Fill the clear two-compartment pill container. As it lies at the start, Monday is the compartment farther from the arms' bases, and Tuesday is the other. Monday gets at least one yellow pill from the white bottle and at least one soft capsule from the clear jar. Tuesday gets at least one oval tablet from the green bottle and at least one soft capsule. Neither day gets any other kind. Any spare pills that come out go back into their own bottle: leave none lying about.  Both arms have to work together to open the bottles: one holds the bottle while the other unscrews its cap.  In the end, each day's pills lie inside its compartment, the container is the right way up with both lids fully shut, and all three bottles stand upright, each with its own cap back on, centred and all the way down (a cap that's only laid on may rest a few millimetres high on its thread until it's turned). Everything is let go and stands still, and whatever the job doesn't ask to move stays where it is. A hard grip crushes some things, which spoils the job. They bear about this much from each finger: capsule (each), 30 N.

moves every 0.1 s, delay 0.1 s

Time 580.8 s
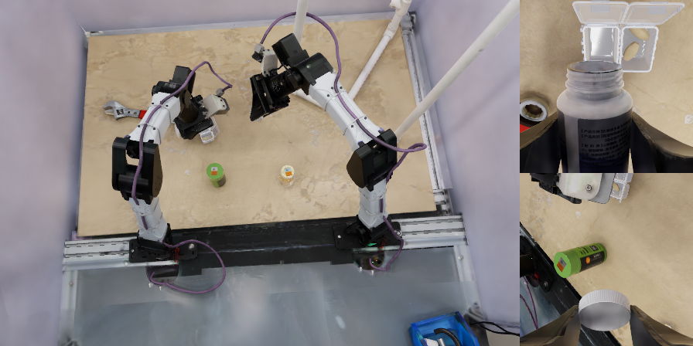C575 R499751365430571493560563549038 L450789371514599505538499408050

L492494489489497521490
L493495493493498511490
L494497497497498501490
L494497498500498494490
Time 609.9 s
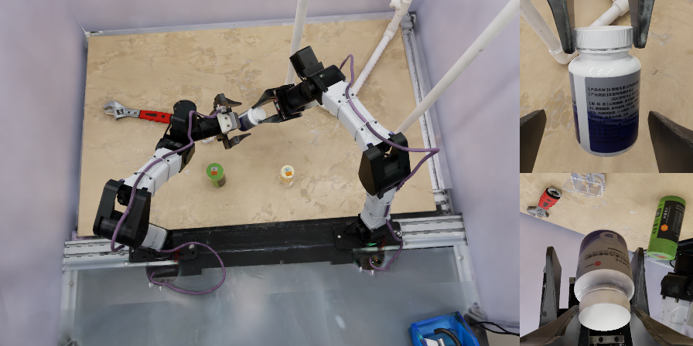C575 R501753365430572495536528411038 L494761367590525536529526408086

R494495499503497503490 L482494487
R497496499502498502490 L471490483
R499496500 L465483482
R497505493502498494490 L464482483503502499500
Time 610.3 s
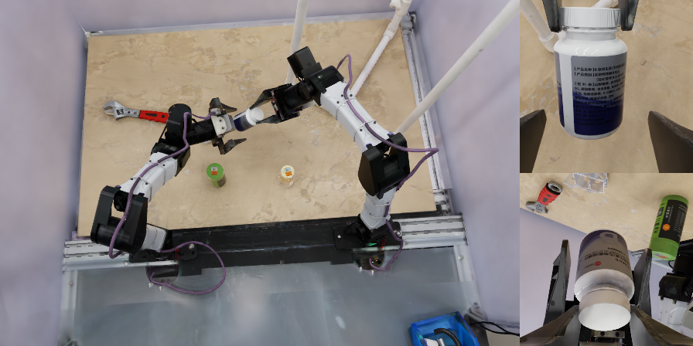C575 R500753365430571495537531412038 L487760363589526537532521408086

R495513486502497486490 L464487482502503500500
R494519482503496481490 L464504487499503501500
R496522483503497478490 L465518493496502501500
R502526488502499477490 L470526496494502501500
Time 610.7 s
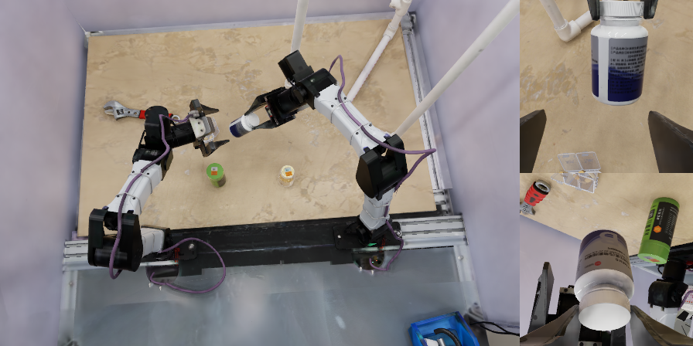C575 R497754360435576494544531416038 L477758361589525538533521408086

R506530491501501476490 L472532500493501500500
R507531491501501476490 L473534502492501500500
R506530490501501476490 L472534503493501500500
R506528489501501476490 L471533504493501500500
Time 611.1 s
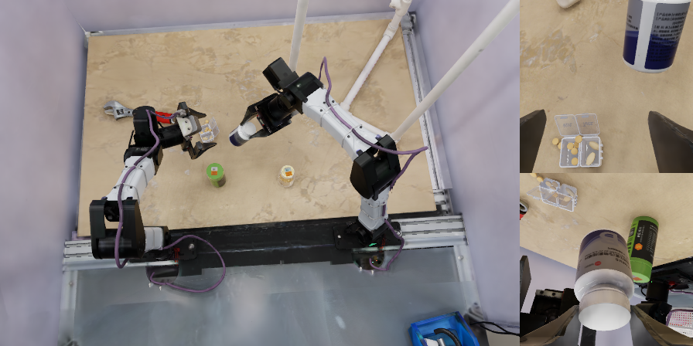C575 R495759355448586495552527419038 L467768362588530538536512408086

R506527489501501475490 L471529506495501500500
R508527490501502475490 L472525509496501500500
R508527490501502475490 L472523511497500500496
R510528489501503475490 L472523511497500499500
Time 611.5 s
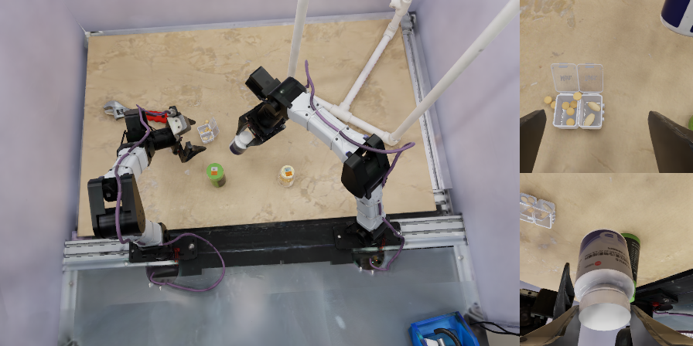C575 R492764351463593496560520423038 L457781363586535537539501408086

R510527489501503475490 L471523510497500499500
R510530488502503473490 L481513507
R511531488502503473490 L491502504502503499500
R513529491502503475490 L499493502504504498500
